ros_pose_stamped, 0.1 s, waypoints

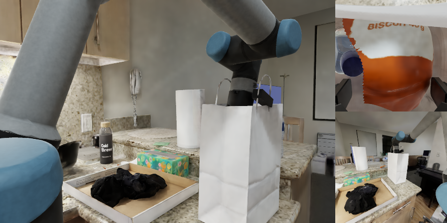R 544 -1 222, -31 6 -95, -95 4 31, 85. Camera -45 -268 361, 75 66 -7, 66 -75 -1
pose: {position: {x: 0.5436, y: -0.0013, z: 0.2218}, orientation: {x: 0.680, y: -0.716, z: -0.128, w: 0.094}}
gripper: {position: 0.0848}

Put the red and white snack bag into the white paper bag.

pose: {position: {x: 0.5588, y: -0.0031, z: 0.2576}, orientation: {x: 0.680, y: -0.716, z: -0.129, w: 0.095}}
gripper: {position: 0.0849}
